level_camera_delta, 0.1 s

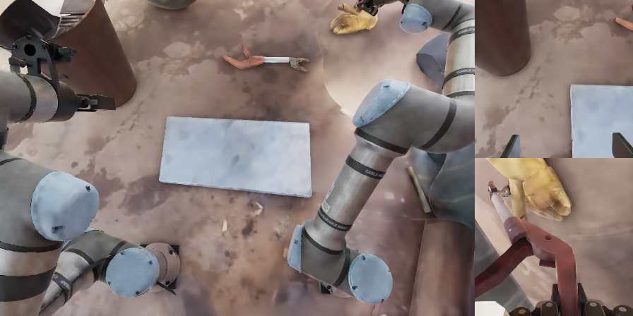R 457 683 858, -33 77 54, -35 44 -83, 19. L -339 501 312, 0 88 48, 100 1 -1, 88. Camera 920, -1 94 34, 100 1 0

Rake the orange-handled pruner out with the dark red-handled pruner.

R504496495499501501481
